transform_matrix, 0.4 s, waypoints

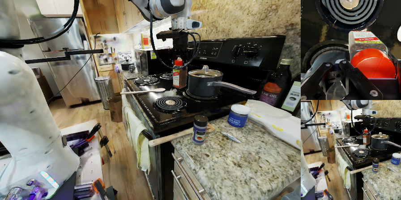R 606 107 222, 3 1 -100, -19 98 0, 58. Camera 197 -389 356, 37 81 -45, 89 -44 -7
matrix: -0.981 -0.191 0.025 0.606 -0.191 0.982 0.010 0.107 -0.027 0.005 -1.000 0.222; gripper: 0.058

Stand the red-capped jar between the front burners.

matrix: -0.983 -0.185 -0.002 0.616 -0.185 0.983 -0.009 0.277 0.004 -0.009 -1.000 0.202; gripper: 0.018
